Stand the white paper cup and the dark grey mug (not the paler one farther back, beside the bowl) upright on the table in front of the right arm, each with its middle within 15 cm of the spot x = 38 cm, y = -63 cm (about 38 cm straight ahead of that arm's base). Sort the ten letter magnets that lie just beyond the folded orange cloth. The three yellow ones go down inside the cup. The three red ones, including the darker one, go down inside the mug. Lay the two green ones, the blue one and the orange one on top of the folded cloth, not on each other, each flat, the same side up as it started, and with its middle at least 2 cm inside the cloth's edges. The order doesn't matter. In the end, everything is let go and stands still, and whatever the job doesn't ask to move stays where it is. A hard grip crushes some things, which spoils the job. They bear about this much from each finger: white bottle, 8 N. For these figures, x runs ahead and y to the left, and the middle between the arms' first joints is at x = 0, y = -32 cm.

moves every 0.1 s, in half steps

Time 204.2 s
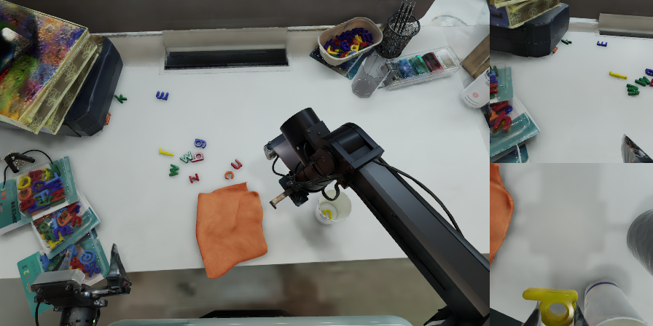C568 R532658301495599512582498557021 L427659271491520597599495510088

R569488468487496493500
R571492466487496493500
R551496472490496495500
R553504472488496495500
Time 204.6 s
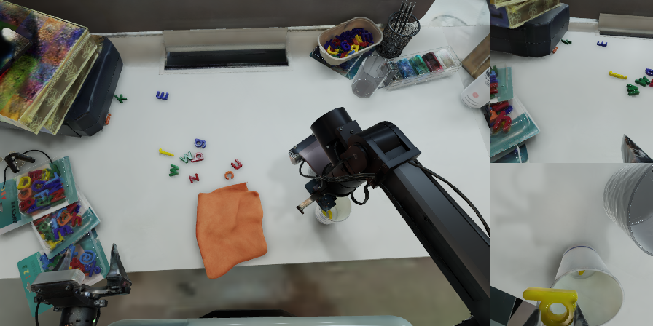C568 R543656297498600507582497558021 L427659271491520597599495510088

R561512471487496493500
R550512476489496493500
R532524483492496497500
R521540484496496500500
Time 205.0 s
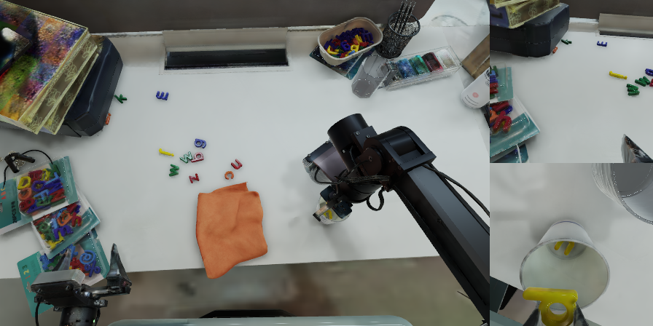C568 R551660294502600502581497559021 L427659271491520597599495510088

R513550491
R502544500
R496538504
R496532502
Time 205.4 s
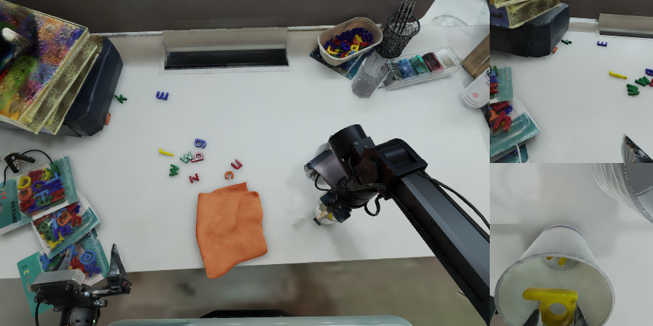C568 R552667294501600503581497559021 L427659271491520597599495510088

R494528499
R496524498
R496522498
R498520498
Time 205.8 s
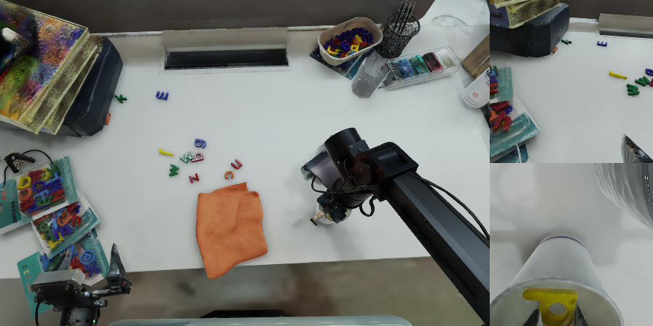C568 R551671294501600504581497559021 L427659271491520597599495510088

R496518498
R498518496
R499518494
R501514494496500500514
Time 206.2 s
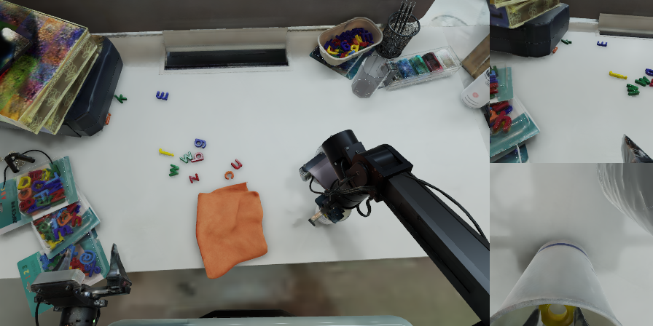C568 R551673295501600504581497559023 L427659271491520597599495510088

R501508494496500500506
R501506494
R501506494
R501506494
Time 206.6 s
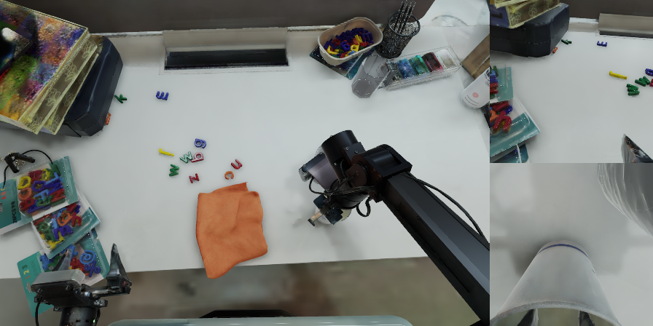C568 R551674295501600504581497559027 L427659271491520597599495510088

R501504494
R501502494
R501502494
R500502496
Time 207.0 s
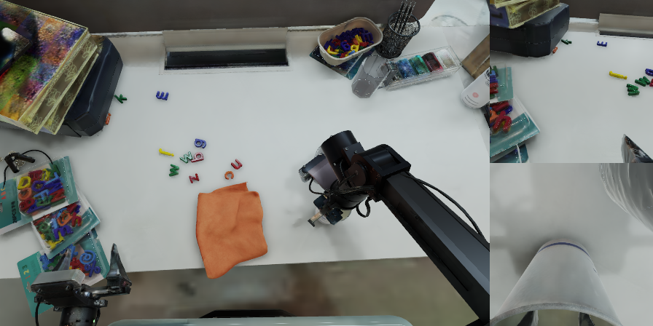C568 R551674294501600502581498559027 L427659271491520597599495510088

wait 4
R500470500
R500442500
R483418511502498502500
R468412517504496504500
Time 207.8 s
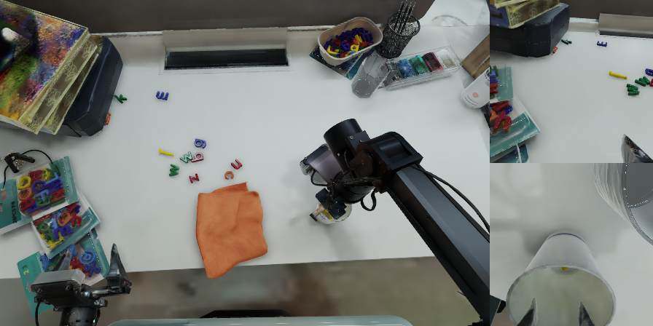C568 R549663296500600503580498560027 L427659271491520597599495510088

R447448528504496504500
R439488533504496504500
R435508536505496506500
R460504527506498505500
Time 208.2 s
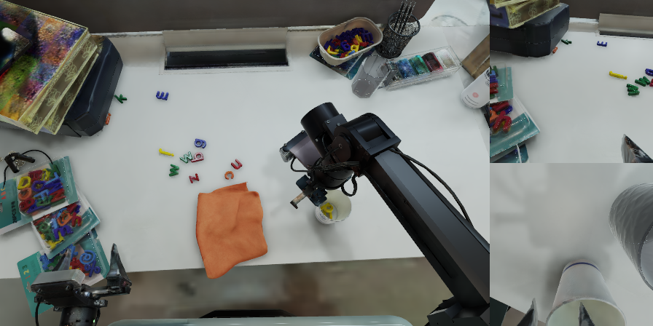C568 R539660302497600505578499562027 L427659271491520597599495510088

R457506530507500507487
R449512538507498507487
R434518544509496507492
R432522544511496507500
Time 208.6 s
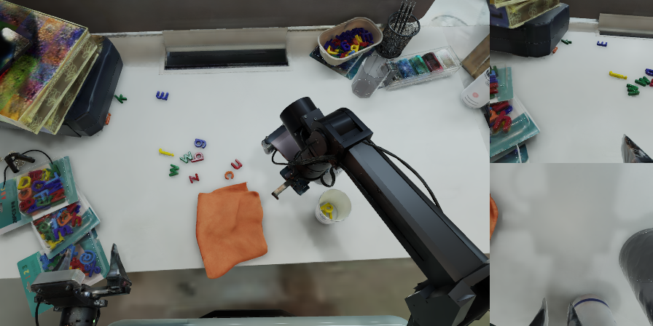C568 R529664308494599508577499564014 L427659271491520597599495510088

R434524544511496509500
R436524547511496509500
R436524547511496509500
R434526544511496509500
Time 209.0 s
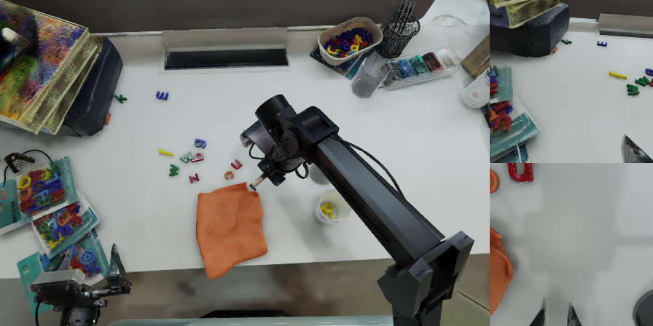C568 R517670315490599513575499566014 L427659271491520597599495510088

R434526542511496509500
R438524543511498509500
R445520537509498507500
R453514532509498507500
